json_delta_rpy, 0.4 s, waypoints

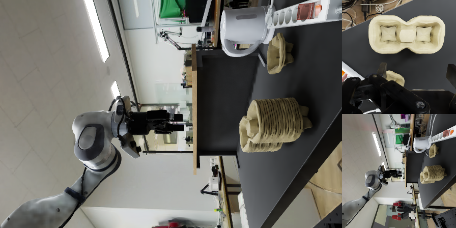R 405 -142 326, 0 0 -100, 41 91 0, 87. Camera -30 -588 298, 73 68 11, 7 9 -99

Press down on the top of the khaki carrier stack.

{"arm": {"position": {"x": 0.2, "y": -0.5, "z": -3.0}, "rotation": {"roll": 0.0, "pitch": 0.0, "yaw": -0.1}, "grip": 1.00}}
